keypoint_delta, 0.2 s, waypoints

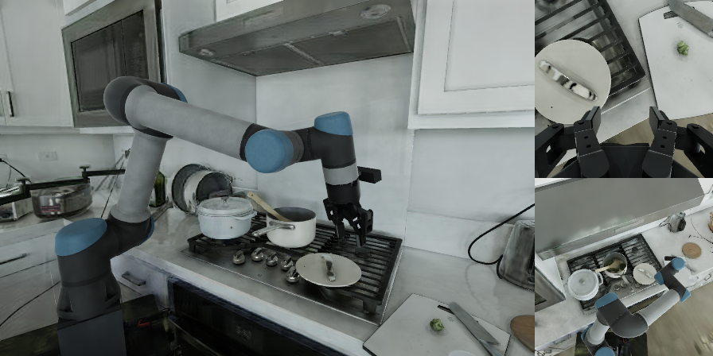R 205 251 605, 23 96 15, 49 2 -87, 55. Camera 475, 0 17 99, 100 1 0

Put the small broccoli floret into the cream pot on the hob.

R556531466498498503509497510
